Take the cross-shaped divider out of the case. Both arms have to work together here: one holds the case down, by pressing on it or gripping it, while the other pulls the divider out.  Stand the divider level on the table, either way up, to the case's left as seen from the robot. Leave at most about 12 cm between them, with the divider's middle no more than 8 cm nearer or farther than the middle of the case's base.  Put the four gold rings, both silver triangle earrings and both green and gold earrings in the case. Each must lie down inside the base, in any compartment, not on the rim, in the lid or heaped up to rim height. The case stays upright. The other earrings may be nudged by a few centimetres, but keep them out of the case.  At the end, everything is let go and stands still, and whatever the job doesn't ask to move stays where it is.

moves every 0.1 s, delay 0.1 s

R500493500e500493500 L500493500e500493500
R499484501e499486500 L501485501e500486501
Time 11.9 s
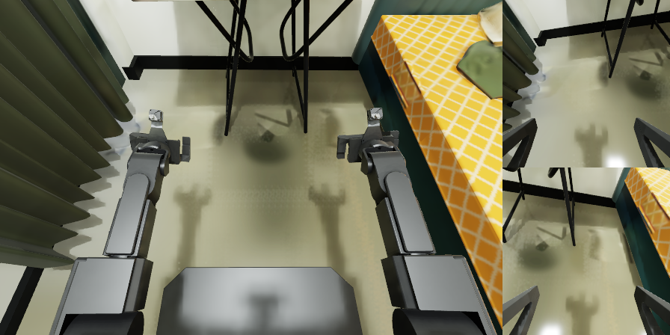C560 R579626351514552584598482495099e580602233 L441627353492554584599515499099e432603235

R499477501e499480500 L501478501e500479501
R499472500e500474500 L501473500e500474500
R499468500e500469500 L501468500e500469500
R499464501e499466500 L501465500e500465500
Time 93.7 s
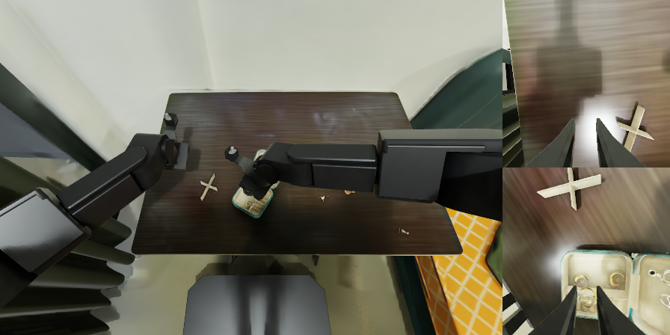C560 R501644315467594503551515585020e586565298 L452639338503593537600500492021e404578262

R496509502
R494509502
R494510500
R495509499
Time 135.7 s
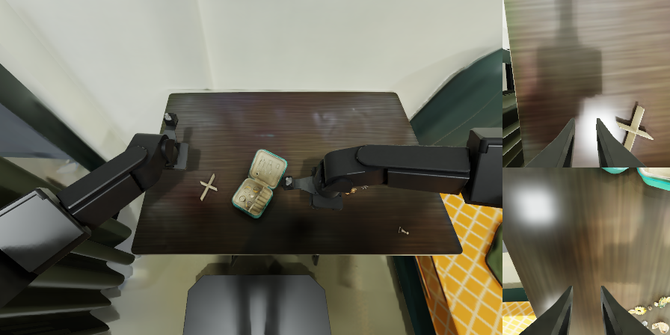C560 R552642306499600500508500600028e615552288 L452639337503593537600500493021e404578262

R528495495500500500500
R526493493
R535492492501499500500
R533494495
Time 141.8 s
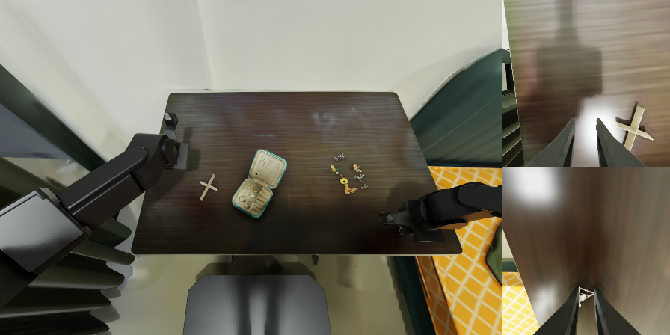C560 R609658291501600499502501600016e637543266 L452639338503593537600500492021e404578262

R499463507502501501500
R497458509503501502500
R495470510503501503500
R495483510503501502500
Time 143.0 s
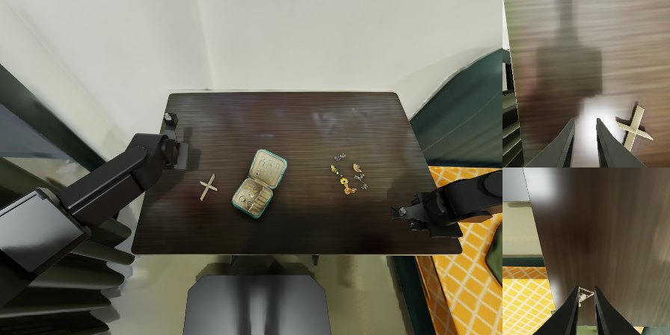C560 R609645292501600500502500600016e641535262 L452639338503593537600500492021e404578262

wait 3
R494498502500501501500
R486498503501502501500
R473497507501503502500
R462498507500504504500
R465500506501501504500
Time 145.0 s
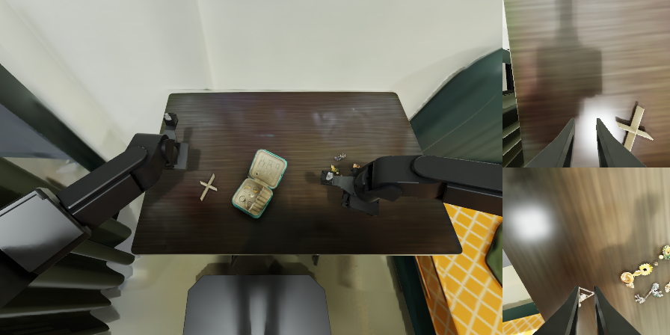C560 R562639306488599509530495595016e629551274 L452639338503593537600500492021e404578262

R457502498498503505500
R456502499499503505500
R457502500499503504500
R457502498499503504500
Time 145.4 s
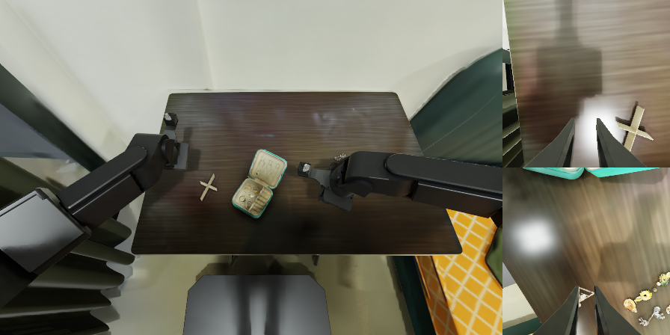C560 R549638309484598511536495593016e622557278 L452639338503593537600500492021e404578262

R457502500499504504500e475527504
R458503499499504504500e475527503
R458504500500505505500
R461504503500504503500
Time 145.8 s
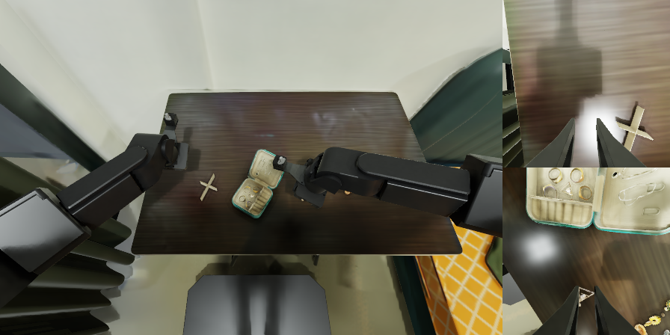C560 R530636311478597513543498590016e612566282 L452639338503593537600500492021e404578262

R463505504500505502500
R462505504500505503500
R461505502500504503500
R463506503500505502500
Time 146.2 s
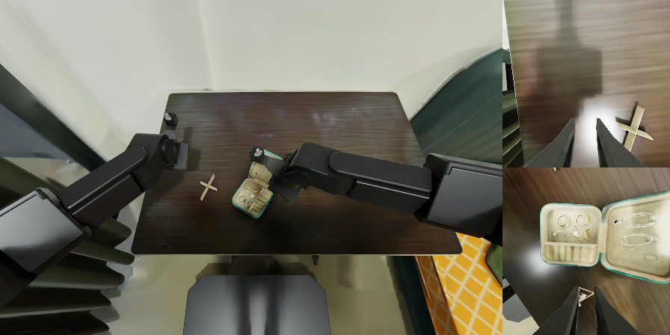C560 R516634315474595516549499587016e602571286 L452639338503593537600500492021e404578262

R463512503499503501500
R467517502
R474519503e470516500
R487515500e483512497
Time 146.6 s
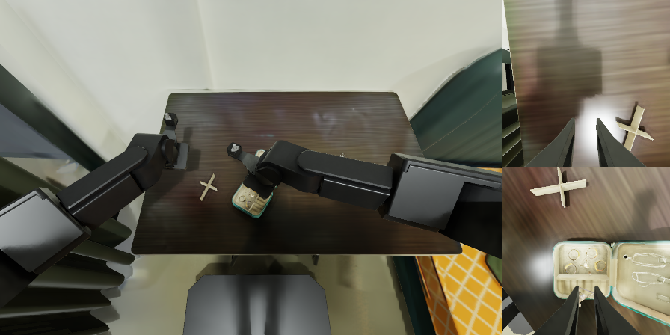C560 R503636318473595517551499586016e591575288 L452639338503593537600500492021e404578262

R493519497
R496522497
R496524496
R495521494
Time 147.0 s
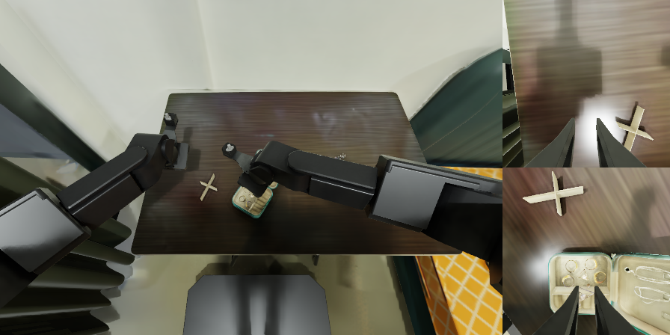C560 R502640320473595517552499585016e588577288 L452639338503593537600500492021e404578262

R496518494
R497518493
R496518492
R495518491
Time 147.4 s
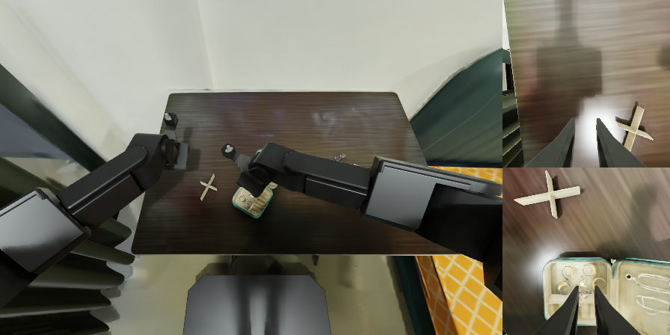C560 R501643321473595518553499585016e586578288 L452639338503593537600500492021e404578262

R496518491
R497516491
R498513490
R497511490
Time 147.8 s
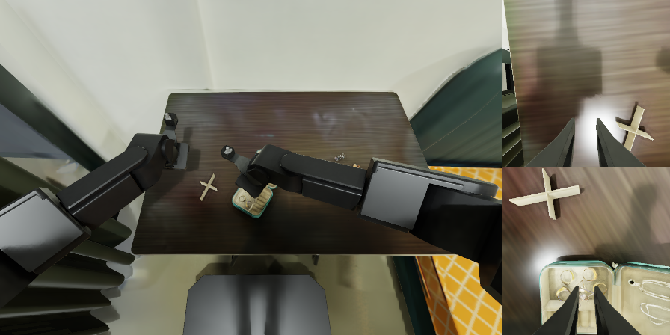C560 R501645321473595517553500585016e585579288 L452639338503593537600500492021e404578262

R497511489
R497511489
R497511489
R498507492
R499503497
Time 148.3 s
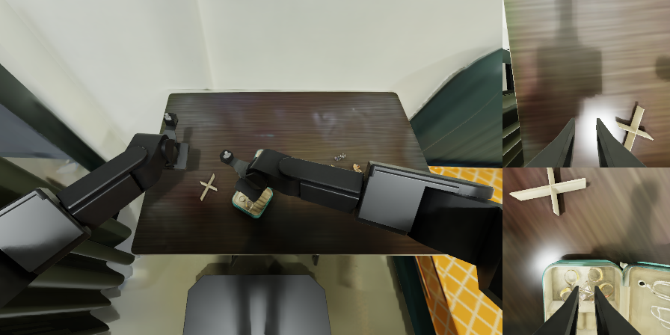C560 R500647319474595516552500586016e584580287 L452639338503593537600500492021e404578262

hold
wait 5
R499504500
R498507501
R499507500
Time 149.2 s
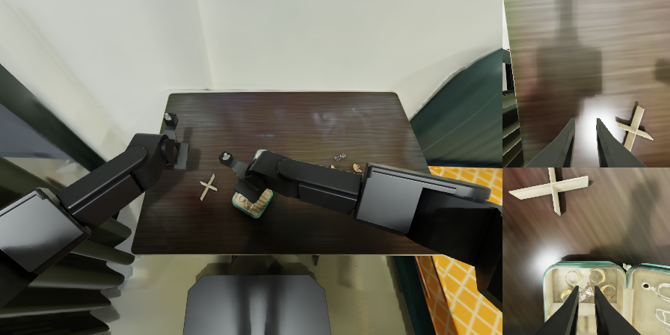C560 R499649319474595516552500586016e583580287 L452639338503593537600500492021e404578262

R499506501
R499506502
R499506501
R499505500
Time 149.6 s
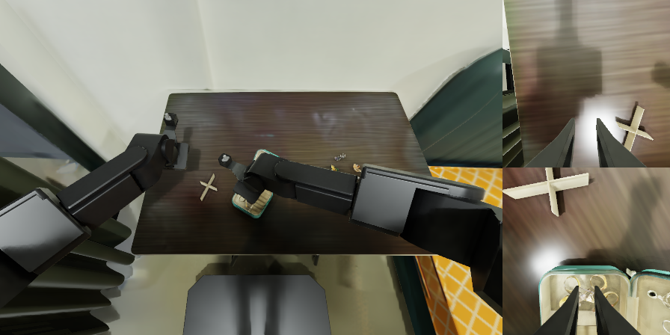C560 R499651319474595516552500585016e581581287 L452639338503593537600500492021e404578262

R500505500
R500503501
R500502501
R500501500500500500514
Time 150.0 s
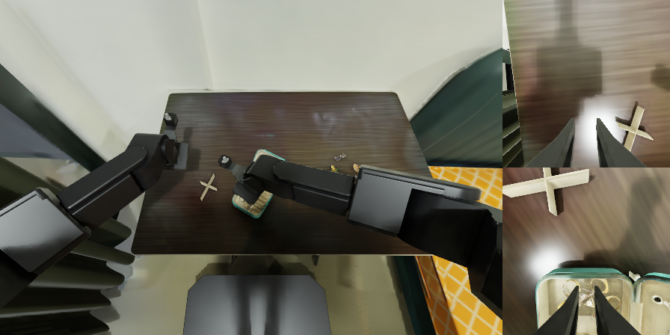C560 R499653320474595516552500585016e581581287 L452639338503593537600500492021e404578262

R500500500500500500508
hold
hold
hold
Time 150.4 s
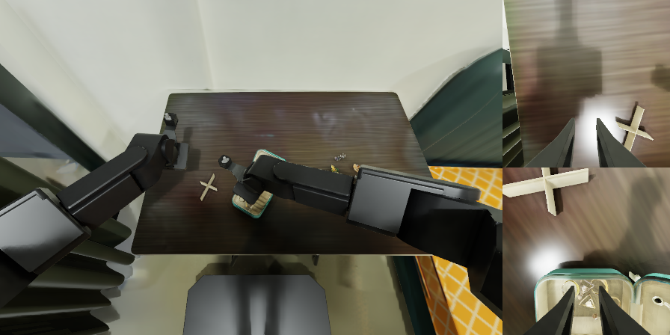C560 R499653320474595516552500585024e581581287 L452639338503593537600500492021e404578262

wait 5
R503489499501499502500
R505479499502498503500
R517472494501502502500
R533471493499506499500
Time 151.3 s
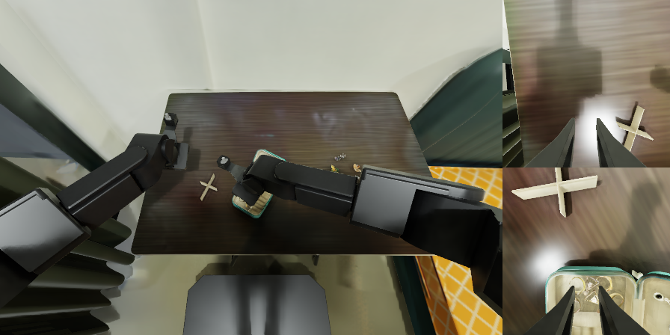C560 R500649317473595516551500586024e585580286 L452639338503593537600500492021e404578262

R537479491498507499514
R535488488497508499514
R534494485496508498509
R520495491498505500500
